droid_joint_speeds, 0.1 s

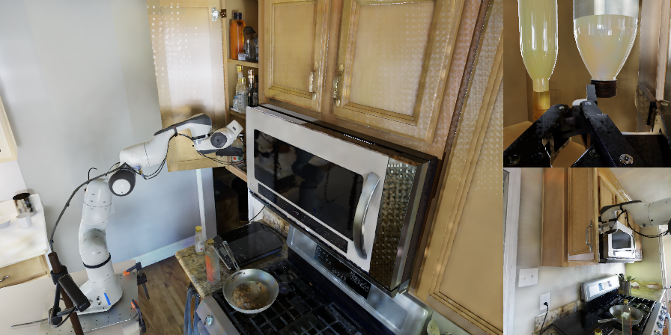R joints 7 17 -8 -68 76 117 -78, 750 211 703, 47 85 -22, -88 48 0, 44. Camera 268 -1373 1243, 31 86 -41, 94 -35 -1

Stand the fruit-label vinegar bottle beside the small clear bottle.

[0.02, 0.08, 0.01, 0.10, -0.02, 0.04, 0.04, 0.51]
